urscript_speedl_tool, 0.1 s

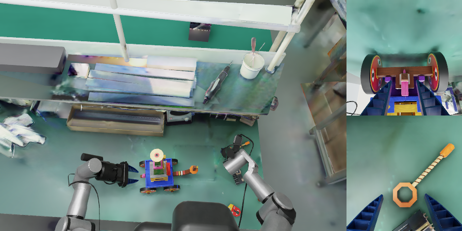R 364 1330 439, 16 86 48, 95 0 -32, 68. L -163 1270 284, 70 71 6, -8 0 100, 39. Camera 1356, 2 89 45, 100 -2 0

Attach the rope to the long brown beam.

speedl(in_tool([0.002, 0.000, 0.031, 0.00, 0.00, 0.00]), a=5) # right
rq_move(83) # right
speedl(in_tool([0.000, 0.000, 0.000, 0.00, 0.00, 0.00]), a=5) # left
rq_move(156) # left
